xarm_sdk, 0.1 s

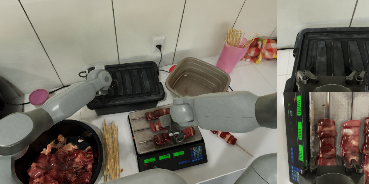R 373 -314 117, 10 -10 -99, 99 -1 10, 56. L 734 -50 144, 59 -7 -81, -12 -99 0, 88. Camera 72 -49 972, 56 -16 -81, -26 -96 0
right.set_servo_cartesian([373.0, -314.1, 116.6, 174.3, 5.4, 88.7])
right.set_gripper_position(533)
left.set_servo_cartesian([734.0, -49.8, 144.3, -179.9, -36.3, -6.8])
left.set_gripper_position(835)

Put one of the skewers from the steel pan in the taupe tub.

right.set_servo_cartesian([371.7, -313.5, 115.8, 174.5, 5.3, 88.8])
right.set_gripper_position(511)
left.set_servo_cartesian([733.9, -49.8, 144.2, -179.8, -36.2, -6.8])
left.set_gripper_position(850)
